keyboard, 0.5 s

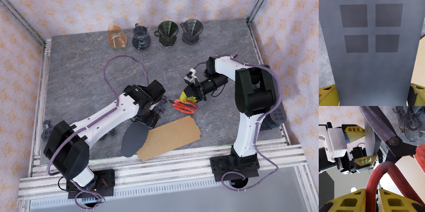R 88 755 291, -88 24 -42, 32 94 -13, 10. L -75 790 217, 0 100 1, 89 0 -45, 66. Camera 878, -2 94 33, 100 2 0

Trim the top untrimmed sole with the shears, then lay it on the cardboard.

R> d1 r27 s1 e1 x10 L> a13 s20 e1 x40
